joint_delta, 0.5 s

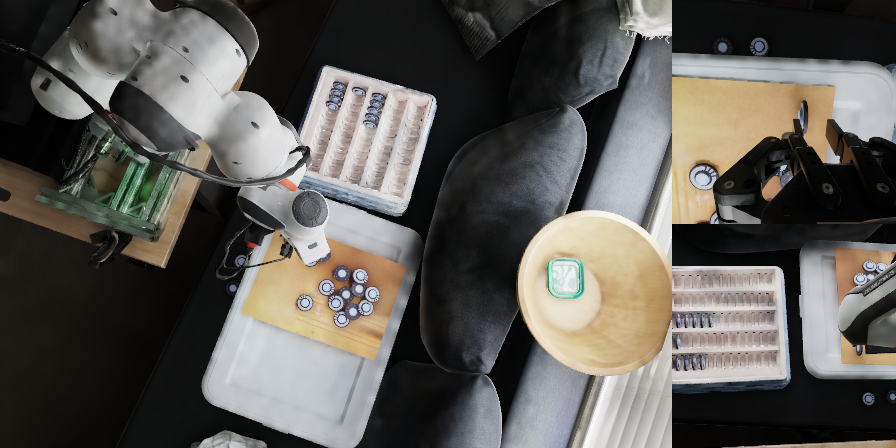R joints -13 37 -4 -143 -10 170 -8, 356 -107 -118, -19 0 -98, -3 100 1, 32. Camera 553 -318 1200, -7 20 -98, 94 34 0

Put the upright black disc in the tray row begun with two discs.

R492517501505502519500501
